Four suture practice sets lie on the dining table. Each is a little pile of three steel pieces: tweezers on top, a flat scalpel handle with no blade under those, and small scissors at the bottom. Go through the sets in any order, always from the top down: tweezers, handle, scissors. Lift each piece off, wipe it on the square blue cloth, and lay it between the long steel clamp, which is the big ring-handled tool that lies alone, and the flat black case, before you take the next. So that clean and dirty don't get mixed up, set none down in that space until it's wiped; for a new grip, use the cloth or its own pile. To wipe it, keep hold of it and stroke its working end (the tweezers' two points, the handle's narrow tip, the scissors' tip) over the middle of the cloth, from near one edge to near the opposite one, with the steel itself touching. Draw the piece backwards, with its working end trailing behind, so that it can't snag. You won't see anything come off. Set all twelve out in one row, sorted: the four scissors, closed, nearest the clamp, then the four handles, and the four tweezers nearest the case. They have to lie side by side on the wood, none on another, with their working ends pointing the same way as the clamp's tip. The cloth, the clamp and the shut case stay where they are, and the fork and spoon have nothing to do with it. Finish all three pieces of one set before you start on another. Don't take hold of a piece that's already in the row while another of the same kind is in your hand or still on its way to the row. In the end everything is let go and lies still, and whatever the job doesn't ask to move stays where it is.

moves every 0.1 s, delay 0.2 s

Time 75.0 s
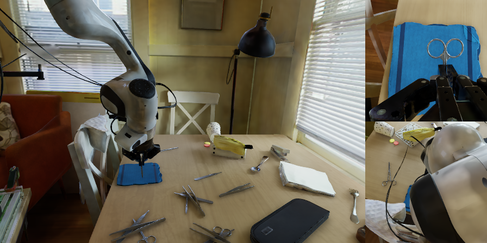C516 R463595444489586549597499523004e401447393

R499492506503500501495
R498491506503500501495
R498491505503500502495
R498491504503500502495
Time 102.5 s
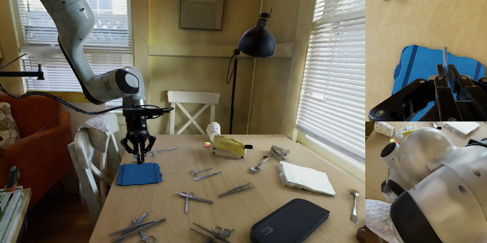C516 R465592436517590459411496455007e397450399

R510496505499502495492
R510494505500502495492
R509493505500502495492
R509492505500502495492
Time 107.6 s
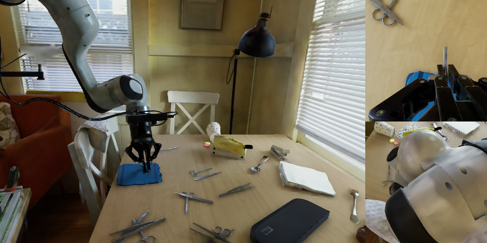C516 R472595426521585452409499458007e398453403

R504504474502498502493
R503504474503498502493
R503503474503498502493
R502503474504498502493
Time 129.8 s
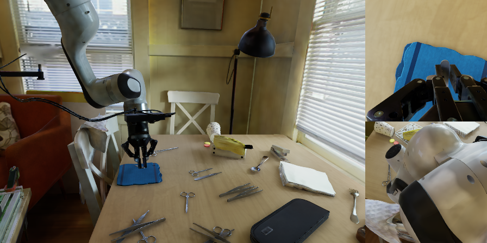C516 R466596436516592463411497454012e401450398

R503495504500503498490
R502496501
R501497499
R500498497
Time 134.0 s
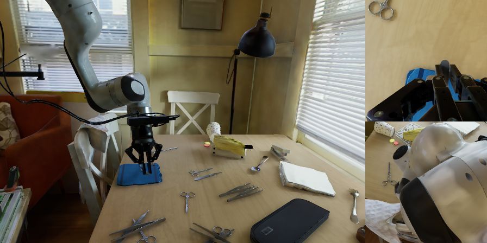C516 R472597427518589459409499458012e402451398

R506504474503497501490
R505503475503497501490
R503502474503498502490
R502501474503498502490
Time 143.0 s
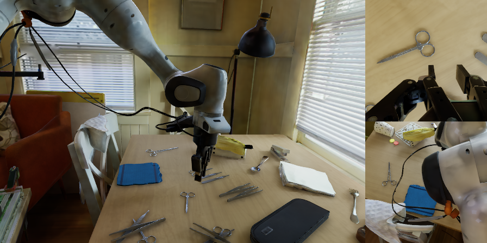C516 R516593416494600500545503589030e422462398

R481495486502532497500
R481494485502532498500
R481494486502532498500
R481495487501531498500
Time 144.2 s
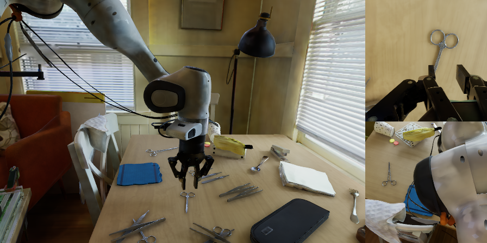C516 R507595405499600499599501515030e415458399

R499524499500509499500e510511506
R501522501501506499500
R502518502502505499500
R503515503502505499500
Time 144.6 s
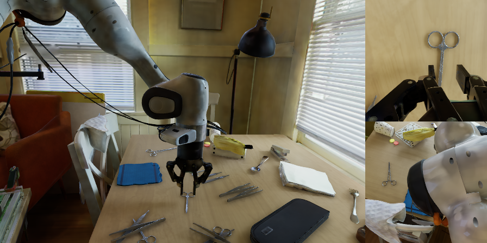C516 R506600404499600498600501498030e415461403

R504513503503504499500
R504513504503504499500
R504512504503504499500
R504511504502503499500
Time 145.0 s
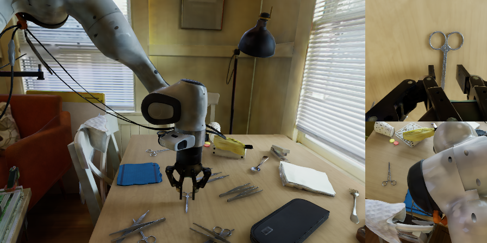C516 R506604404499600497600501497030e416462403

R504509503502503499500
R504509504502503499500
R504508504503503499500
R504508503503503499500
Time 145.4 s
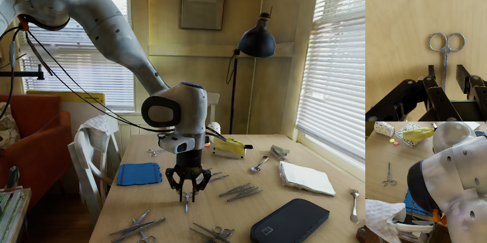C516 R506605404499600497600500497030e417463404

R503507503503503499500
R503506503503503499500
R503505503503502499500
R503505503503502499500
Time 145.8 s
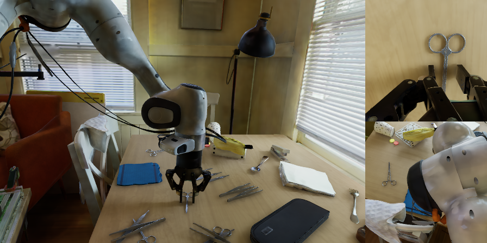C516 R506606404499600497600500496030e418464404

R503504503503502499500
R503504502
R502502501
R500502501
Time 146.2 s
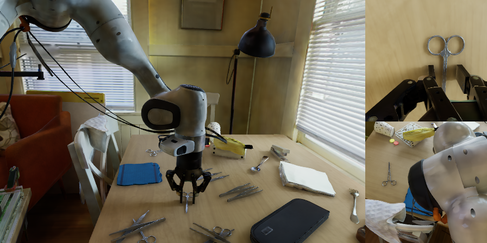C516 R507607404500600498600500494030e418464404

R498502501
R497502501
R497502501
R497502501500500501469
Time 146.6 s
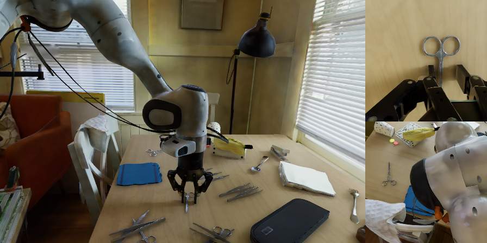C516 R508607404501600500600499494030e419464403

R497502501500500501469
R497502500500500501472
R500500500500500500500
R500500500500500500510
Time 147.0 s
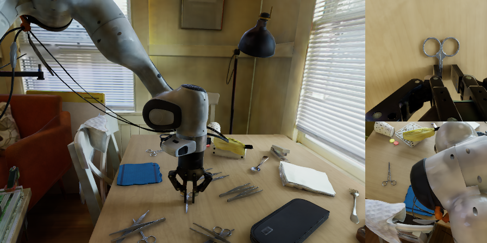C516 R508607405501600500600499494012e419464403

R500500500500500500512
R500500500500500500512
R499501500
R499502500
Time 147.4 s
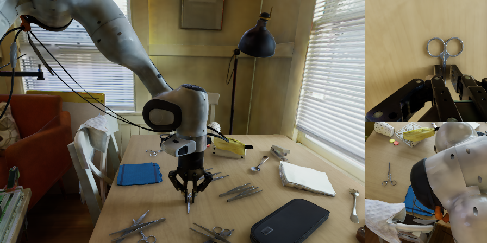C516 R508607405501600500600499494015e419464403

R499503500
R499504500
R499504500500500500482
R499504500500500500482
R499504499500500500485
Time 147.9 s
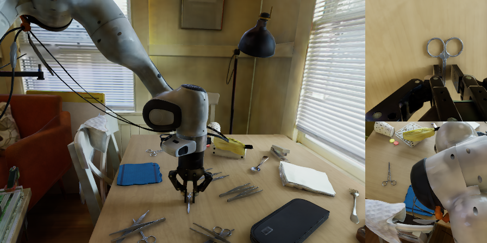C516 R508607405501600500600499494015e419464403

R499504498499500500495
R499504498499500500495
R499504498499500500495
R499504498
R499504498
R499504498
R499504498
R499496498
R499488498
R499476498
R499464498
R491452505503498501495
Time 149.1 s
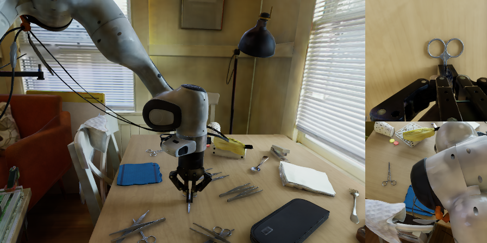C516 R508607405501600501600499493004e419464403

R479445513507496502495
R464452522511495503495
R453461527513493504495
R452472523512493504495
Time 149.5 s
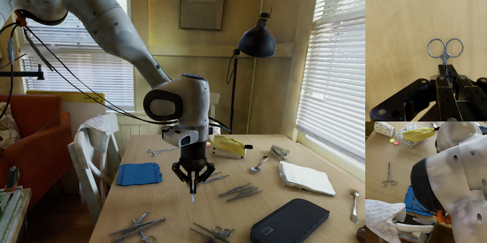C516 R510598408504600503600496496004e416460401

R450481525512493504495
R451487528513494503495
R453490529512494502495
R453491530513494501495
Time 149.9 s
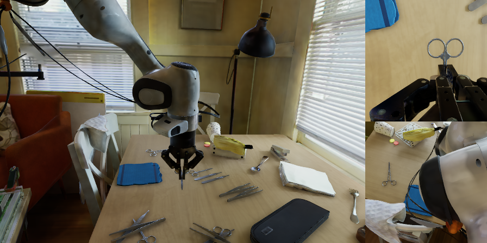C516 R500592415501599514600499502004e411451394

R453491530513494501495
R455490528512494501495
R455489528512494501495
R456489528513494502495
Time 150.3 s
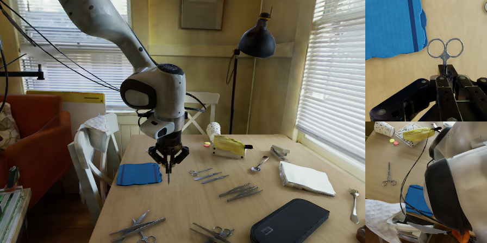C516 R489592425498597525600500508004e408448390

R457489527513494502495
R457490527513493502495
R459490525513493502495
R463491522512494503495
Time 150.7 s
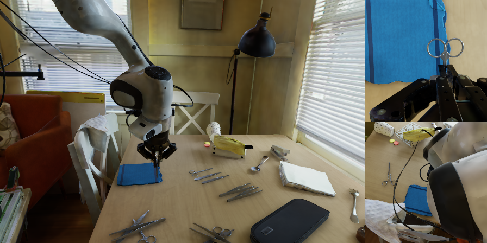C516 R478591435495593536599500514004e406446388

R467493518512494503495
R471495515511495504495
R474496511510495504495
R481499506507497504495
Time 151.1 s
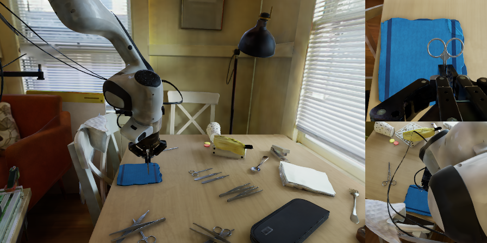C516 R469591443492589545598499520004e404445387

R486502502505498503495
R490505499503499503495
R492508498502499503495
R492508498501499503495
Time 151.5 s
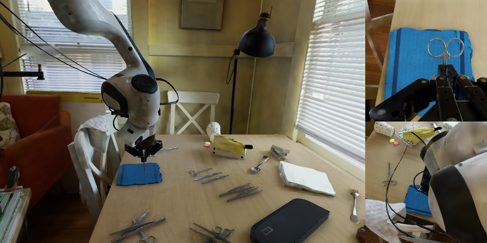C516 R465592445490586550597498523004e405445387

R493510498
R494510499
R495508500e506504502
R496505500e506503500
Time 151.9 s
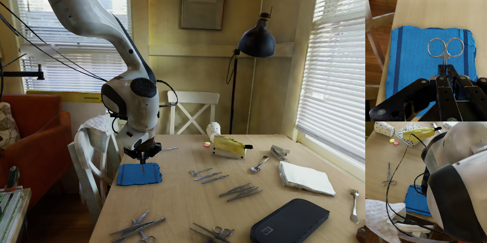C516 R464594445489586550597499523004e406446388

R498503501
hold
hold
hold
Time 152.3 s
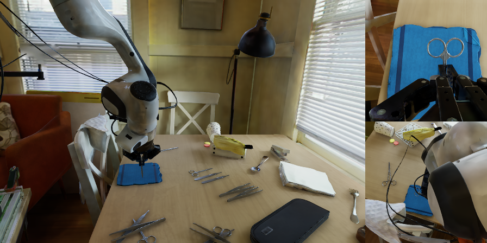C516 R463595445488585551597500524004e407446388

hold
hold
hold
hold
hold
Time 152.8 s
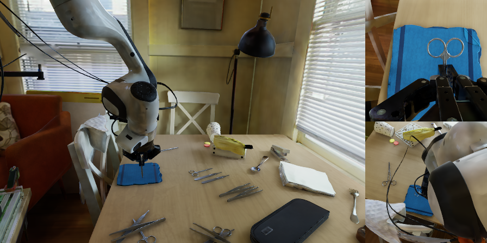C516 R463596445487585551597500524004e407446389

hold
R501499499
R501501498
R500503499501500500495
R500504499
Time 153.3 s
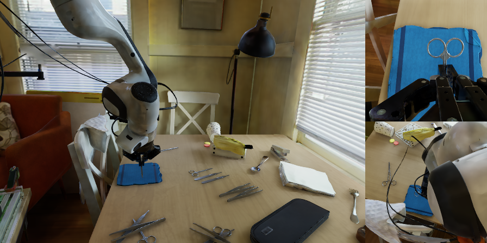C516 R463596445487585551597501524004e407447389

R500505500
R501505500502500500495
R501505501
R501505501
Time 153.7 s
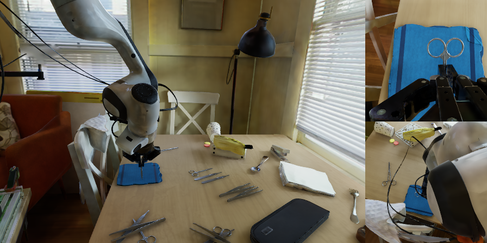C516 R463597445486585551597501524004e408447389

R501506501502500499495
R500500500500500500495
hold
hold
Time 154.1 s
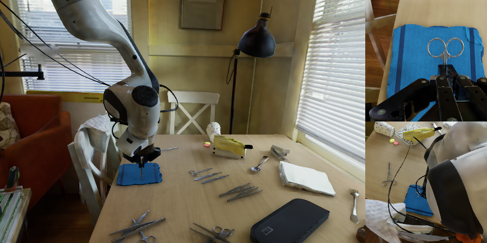C516 R463597445486584553597501524004e408448390

hold
R498502500
R497504501
R496505502
R495506503
R495506504
R500500500
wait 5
R498502500
R497504501
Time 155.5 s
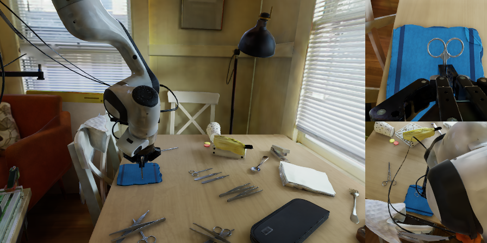C516 R463597445486584553597501524004e408448390

R496505502
R495505503500500500495
R495506505
R500500500
hold
hold
hold
R499502500
R498504501
R497504502
R495505503
R495506504
R500500500
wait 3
R499502504
R498503508
R496504516
R494506523
R492506528
R491506530
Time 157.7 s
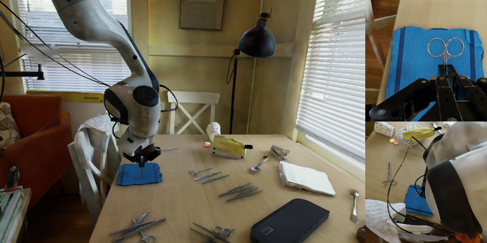C516 R463597447485584553597501525004e408448390

R491506531
R491507530
R492507529
R492507528500502498495
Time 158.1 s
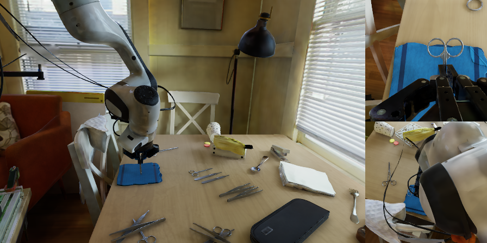C516 R460598454483583553597503526004e408449393

R491506528
R491506528
R490506528499503498495
R489506529499503498495
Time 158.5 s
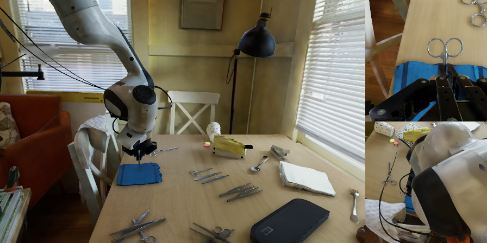C516 R457598462483583554596502526004e407451396

R489506529499503498495
R488506528
R490506524
R492506520
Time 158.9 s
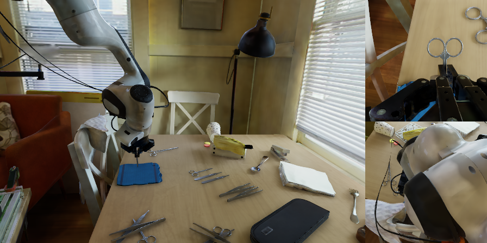C516 R454598470483583554596502526004e405452399

R493494518
R493482517
R499473512498497498495
R504466505497490498495
